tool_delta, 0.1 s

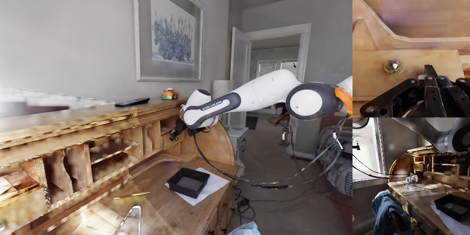R -27 329 943, -45 80 39, -60 4 -80, 0. Camera 537, 0 21 98, 100 1 0

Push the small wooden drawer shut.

R492497510503498502499
